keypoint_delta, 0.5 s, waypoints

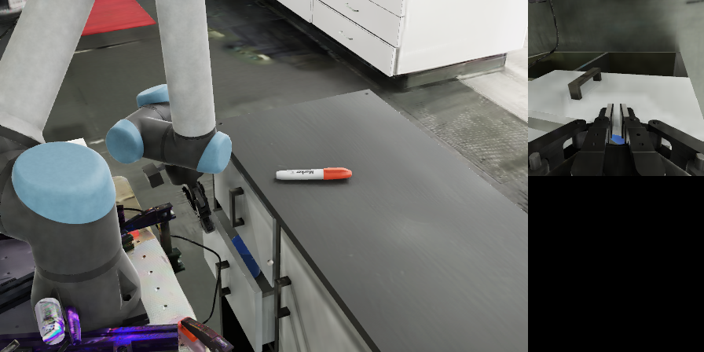R -121 854 1098, 32 92 -22, -31 32 89, 9. Camera 1023, 0 56 83, 100 0 0

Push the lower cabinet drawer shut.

R509503498516494505518494505
